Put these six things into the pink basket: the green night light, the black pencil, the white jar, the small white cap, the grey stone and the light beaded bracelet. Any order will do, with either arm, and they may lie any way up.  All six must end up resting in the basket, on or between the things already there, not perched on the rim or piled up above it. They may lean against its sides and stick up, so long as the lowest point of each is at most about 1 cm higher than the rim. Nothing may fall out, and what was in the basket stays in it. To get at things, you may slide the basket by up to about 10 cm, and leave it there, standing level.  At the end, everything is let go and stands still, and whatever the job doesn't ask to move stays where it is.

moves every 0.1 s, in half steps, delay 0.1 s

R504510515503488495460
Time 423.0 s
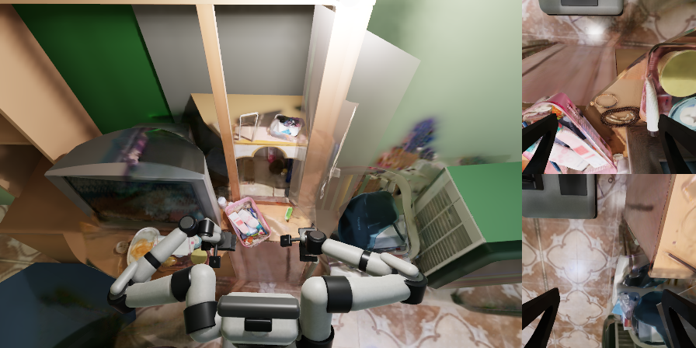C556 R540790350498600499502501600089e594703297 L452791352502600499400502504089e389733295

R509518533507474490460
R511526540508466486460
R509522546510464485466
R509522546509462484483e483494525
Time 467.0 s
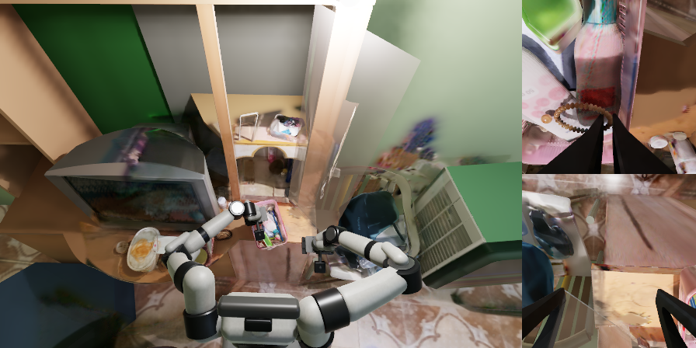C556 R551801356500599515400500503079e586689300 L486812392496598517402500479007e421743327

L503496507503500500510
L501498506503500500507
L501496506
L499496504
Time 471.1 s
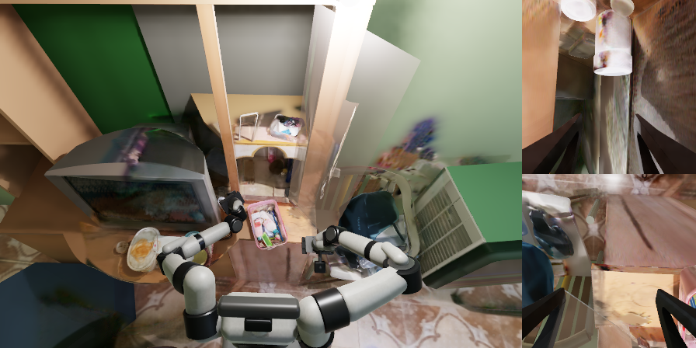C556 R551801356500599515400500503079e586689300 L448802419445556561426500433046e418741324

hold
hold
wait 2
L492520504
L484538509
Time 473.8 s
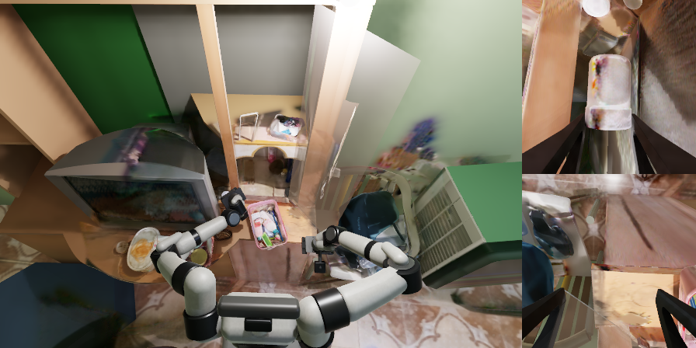C556 R551801356500599515400500503079e586689300 L452795418453566559423502437039e415736325

L494500498
L497500498
hold
hold
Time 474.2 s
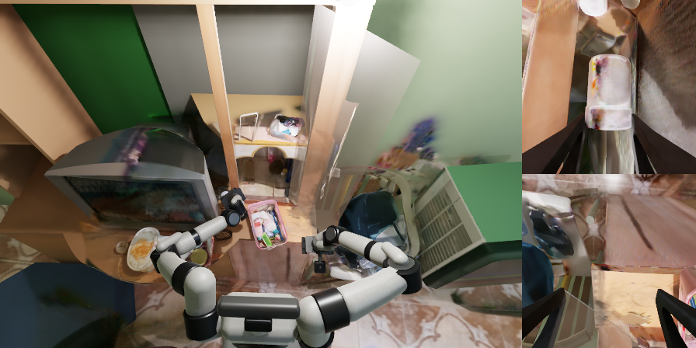C556 R551801356500599515400500503079e586689300 L451795418452566558423501436039e415736325

hold
L530500499498502499490
L559500500
L562500499497502498490
L569496499
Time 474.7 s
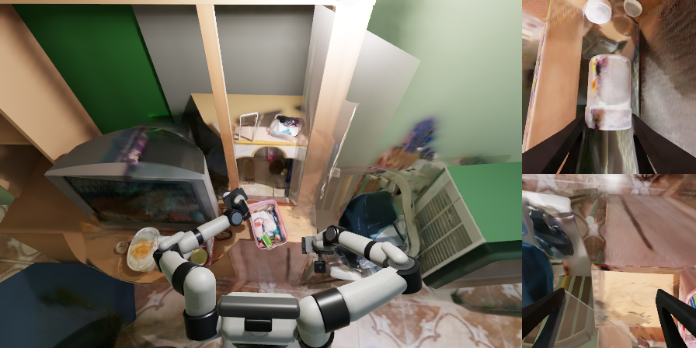C556 R551801356500599515400500503079e586689300 L456795418452567557424500436039e417737326

L569500499498502499490
L572500499
L583498497498504496490
L583500497e552500524
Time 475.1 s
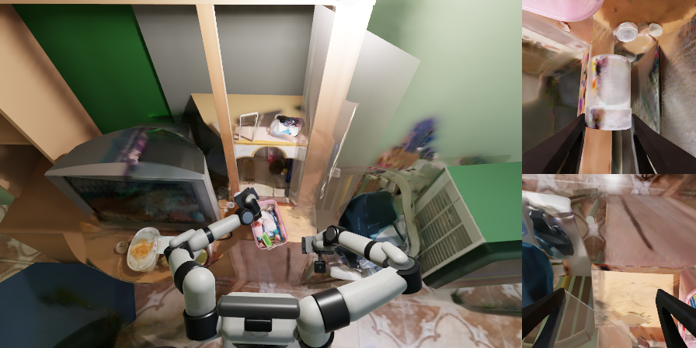C556 R551801356500599515400500503079e586689300 L469796417453569555423500436039e425740330

L577500498498504499490e552494524
L580496497498504499490
L580492500500502497490
L580494497500502497490
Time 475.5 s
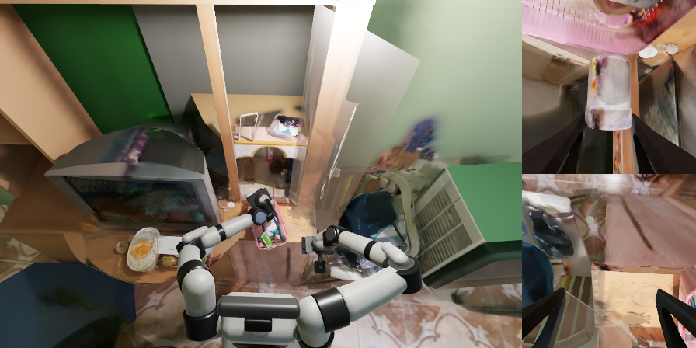C556 R551801356500599515400500503079e586689300 L483796417455571554422498438039e435740334

L580500497498502496490
L580504497
L573504497500504497490e558490511
L551518497e544492507
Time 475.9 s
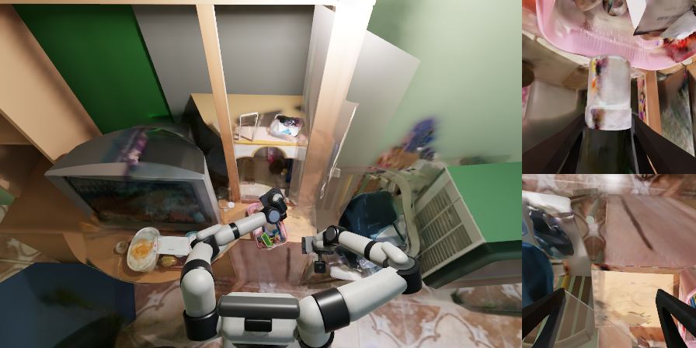C556 R551801356500599515400500503079e586689300 L498796416457572554422499438039e446741336

L530534499
L518534503
L513520502
L508520499
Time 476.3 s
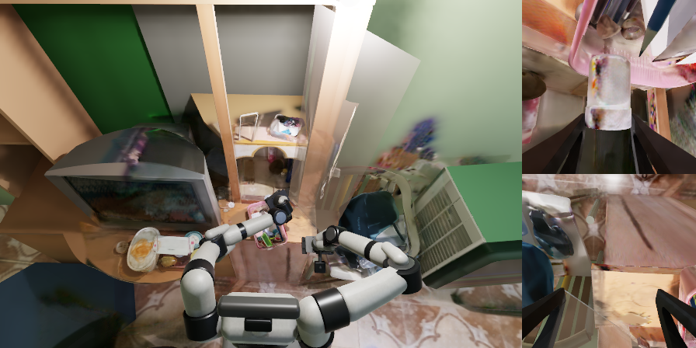C556 R551801356500599515400500503079e586689300 L502802416457573553421498438039e453741336

L510516502
L506516502e513492502
L504516501e512490504
L506512499
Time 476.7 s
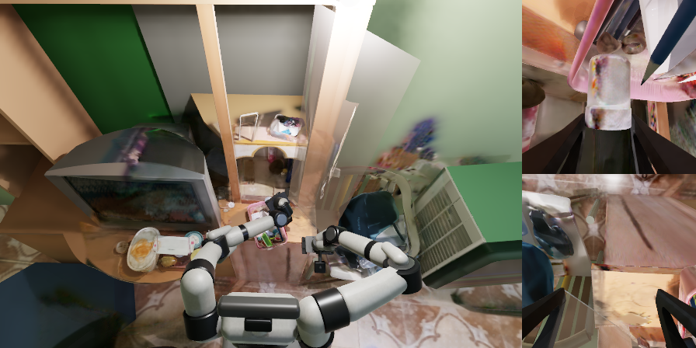C556 R551801356500599515400500503079e586689300 L502806416457573553421498439039e454742336

L508504503
L506508502
L505510503
L503508502
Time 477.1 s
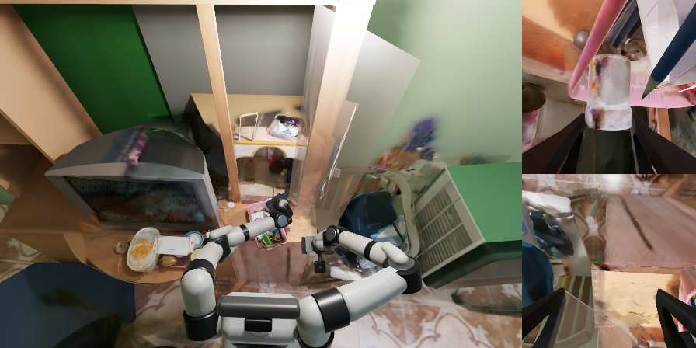C556 R551801356500599515400500503079e586689300 L503808416457573554421499439039e455742336

L502506501501500498514
L500504500501500498510e505488503
L502504501501500498506e505488503
hold
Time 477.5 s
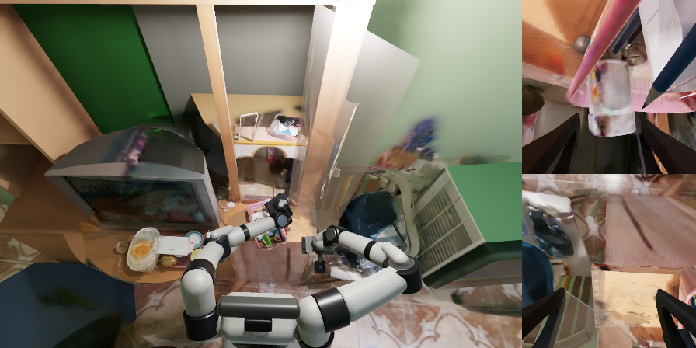C556 R551801356500599515400500503079e586689300 L502810416457573553421499438049e456741336

L509492504
L503496502
hold
hold
